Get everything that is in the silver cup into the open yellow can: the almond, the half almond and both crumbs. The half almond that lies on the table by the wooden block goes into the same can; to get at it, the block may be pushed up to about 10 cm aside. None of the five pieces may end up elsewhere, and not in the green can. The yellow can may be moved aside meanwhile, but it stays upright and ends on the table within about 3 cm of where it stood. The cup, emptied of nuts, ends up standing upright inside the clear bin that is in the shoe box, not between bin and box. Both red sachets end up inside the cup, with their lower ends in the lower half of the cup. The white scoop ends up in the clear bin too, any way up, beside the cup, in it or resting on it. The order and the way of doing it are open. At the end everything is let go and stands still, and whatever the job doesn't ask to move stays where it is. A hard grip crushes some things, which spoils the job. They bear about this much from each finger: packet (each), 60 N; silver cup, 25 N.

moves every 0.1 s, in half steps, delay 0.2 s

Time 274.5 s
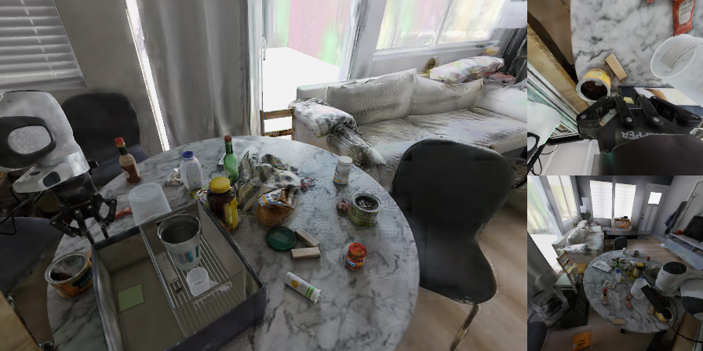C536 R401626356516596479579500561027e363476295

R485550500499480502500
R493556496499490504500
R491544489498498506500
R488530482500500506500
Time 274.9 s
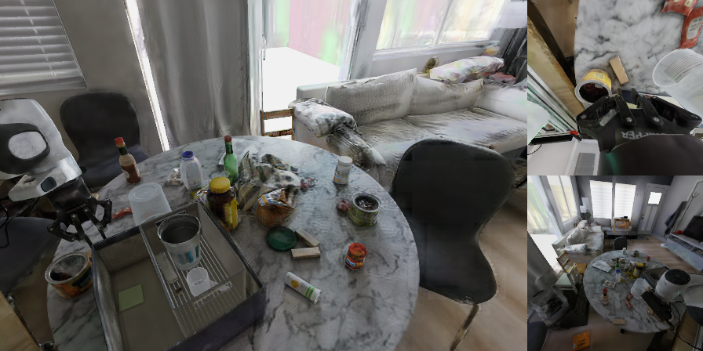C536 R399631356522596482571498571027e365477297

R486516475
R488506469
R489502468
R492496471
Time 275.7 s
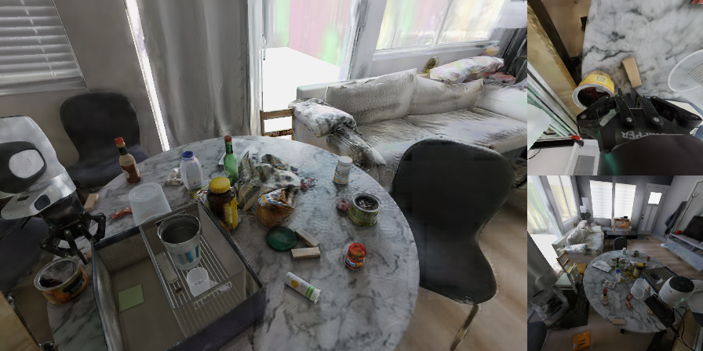C536 R396636350519597482571500571027e367477298

R499492498
R498492499
R511492505498506499500
R522492510498514499500
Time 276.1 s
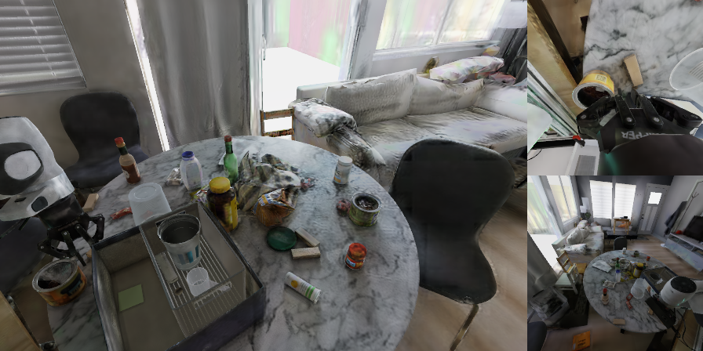C536 R395635349519597482571499570027e366477297

R526494512498516501500
R529494515498516501500
R529496515496516501500
R527498514496516501500
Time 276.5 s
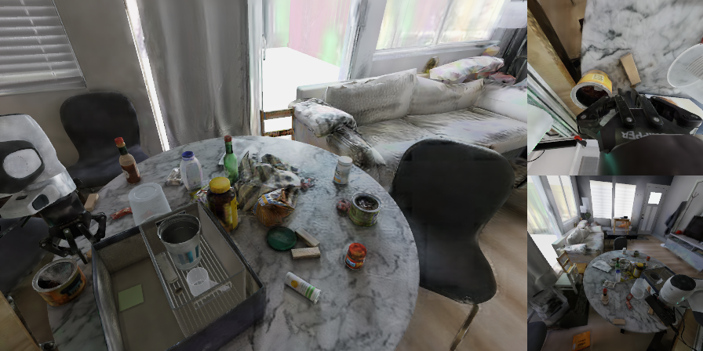C536 R397634350518597482575498567027e365477297

R525500514496518501500
R523504515495518503500
R523506515495518503500
R519508514494516505500
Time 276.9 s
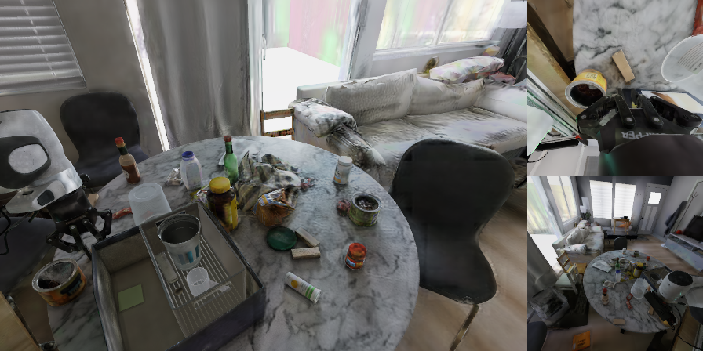C536 R401632351518597481578497563027e366477297

R514510510496512505500
R508510509496510505500
R507510506494508505500
R507510506495506503500
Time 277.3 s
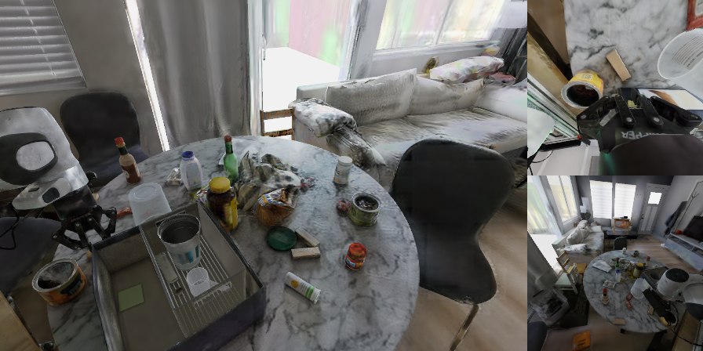C536 R402632352517597481580497560027e368477297

R507508506495506503500
R505508506497506503500
R505508504
R503506503
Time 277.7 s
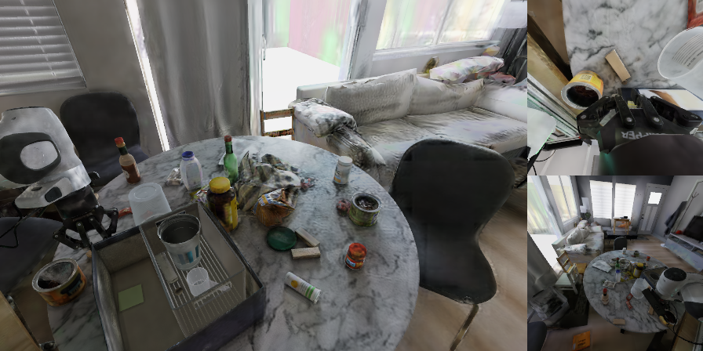C536 R402633353516597479582499558027e370477298

hold
hold
R502496499
R503496497
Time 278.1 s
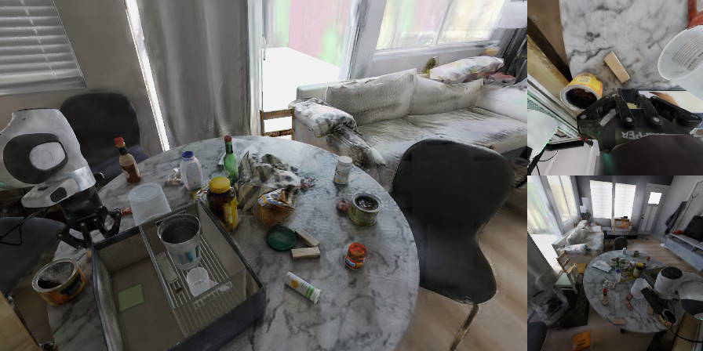C536 R403634354514597478583501556027e372478299

R503496497
R501496496
R501496496
R501496496
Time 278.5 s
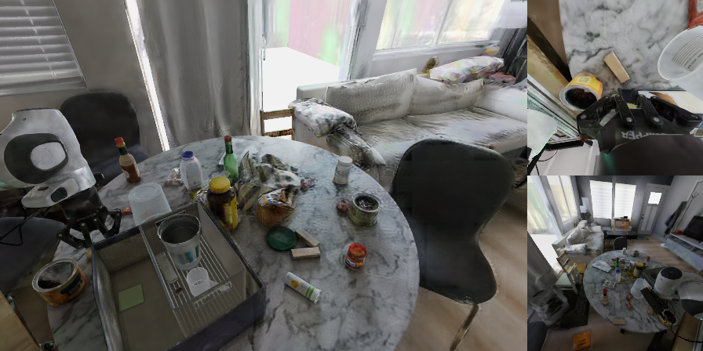C536 R403634354514597478582501557027e372478299

R501496496
R501496496
R501496496
R499498496
R499500496
R497500497
hold
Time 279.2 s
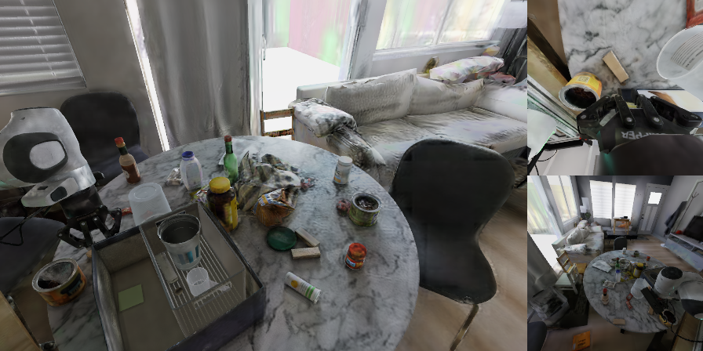C536 R403633353515596478582500557027e372478299

hold
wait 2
R500518500
R503534497
R501534496
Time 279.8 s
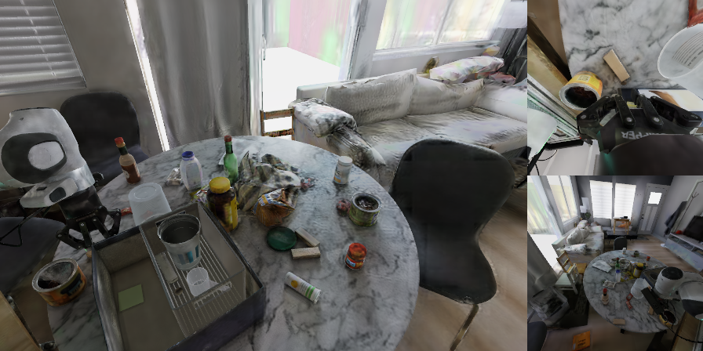C536 R403633353516596478582499557027e372478299

R498544499502500507500
R497546503502500507500
R496548505504500507500
R495542509504502507500
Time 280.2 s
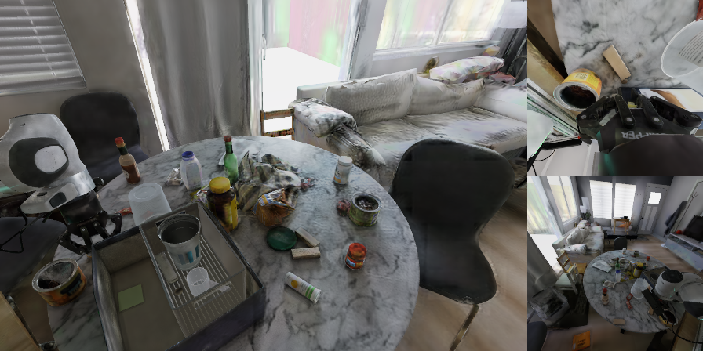C536 R405637351518596477581498558027e375479300

R495538511504502507500
R496534513502502507500
R497534516503502505500
R499534516503502505500
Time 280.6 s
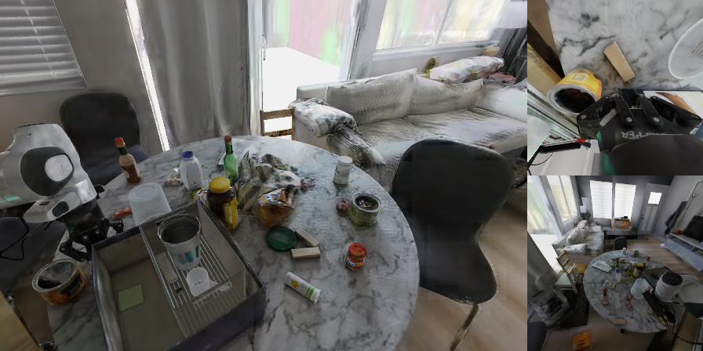C536 R405641349518596477581499558027e380480302

R499530516502502507500
R497528516502502507500e526516526
R497524516502502507500e520514524
R497520516503502505500
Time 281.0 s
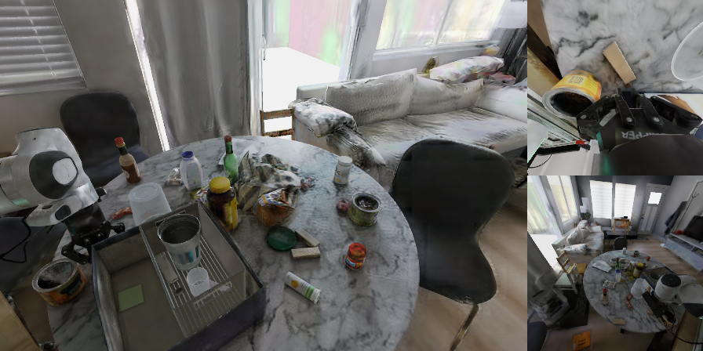C536 R405643349517596477581499558027e382482304

R496518515503502505500
R496516515503502505500
R496516513503502505500
R496516513503502505500
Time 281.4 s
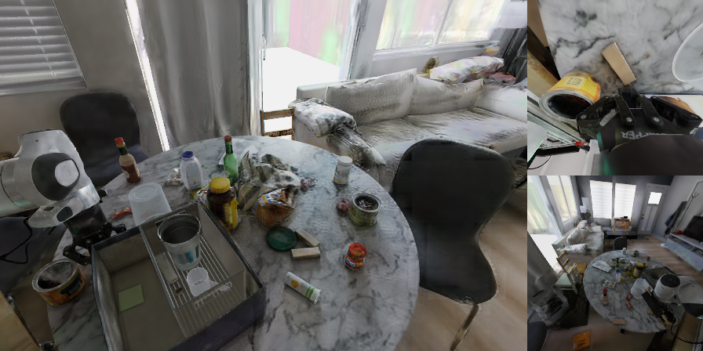C536 R405643349518596477581499558027e382482305

R497514512503502505500
R497512510
R498508506
R499502502
